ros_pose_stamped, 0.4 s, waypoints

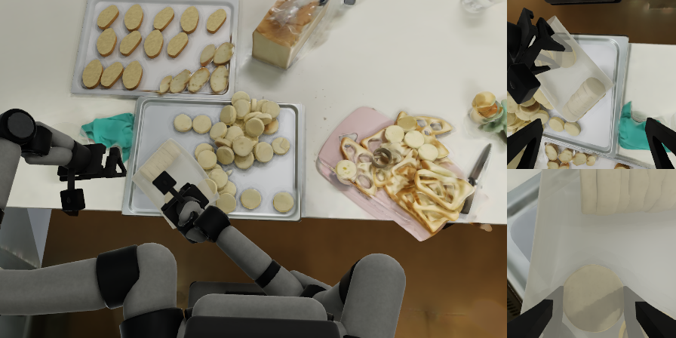R 337 211 21, 45 47 -76, 74 -67 2, 48. L 342 343 202, -1 -32 -95, 2 95 -32, 89. Camera -2 17 1204, 34 -1 -94, 1 -100 1
right_pose: {position: {x: 0.3371, y: 0.2113, z: 0.0208}, orientation: {x: -0.857, y: -0.382, z: -0.319, w: 0.132}}
right_gripper: {position: 0.0480}
left_pose: {position: {x: 0.3423, y: 0.3426, z: 0.2020}, orientation: {x: -0.011, y: -0.987, z: 0.160, w: 0.003}}
left_gripper: {position: 0.0892}

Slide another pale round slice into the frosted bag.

right_pose: {position: {x: 0.3398, y: 0.2105, z: 0.0192}, orientation: {x: -0.857, y: -0.379, z: -0.324, w: 0.129}}
right_gripper: {position: 0.0606}
left_pose: {position: {x: 0.3424, y: 0.3421, z: 0.2021}, orientation: {x: -0.012, y: -0.987, z: 0.160, w: 0.002}}
